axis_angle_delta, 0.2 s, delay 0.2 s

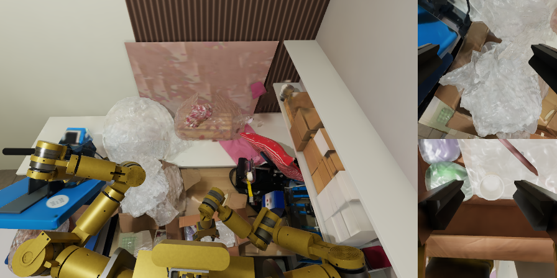R 215 -11 88, -2 0 -100, 26 -96 -1, 57. L 398 477 414, 54 3 -84, 53 -79 31, 91. Camera -102 -38 1292, 63 4 -77, 6 -100 1

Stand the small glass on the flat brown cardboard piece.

right position: -0.2 -0.3 -3.0; rotation: -0.20 -0.39 0.90 2.0; gripper: 5.7
left rotation: -0.67 0.48 0.57 0.1
